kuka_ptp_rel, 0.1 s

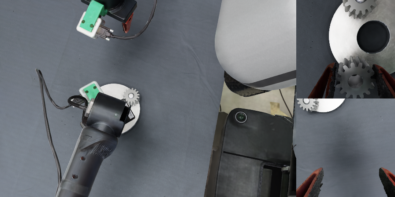R joints 35 141 -57 -8 -87 12, 378 -185 170, 1 4 -100, 95 -30 0, 64. L joints -14 162 -63 40 85 -51, 353 23 52, 17 -18 -97, -73 -68 0, 42. Camera 219 203 831, 7 -32 -95, -98 -20 0

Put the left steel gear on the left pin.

R: GRIP(63.9)
L: PTP_REL {A1 0.16, A2 0.02, A3 -0.27, A4 0.13, A5 -0.15, A6 0.22}
L: GRIP(29.5)
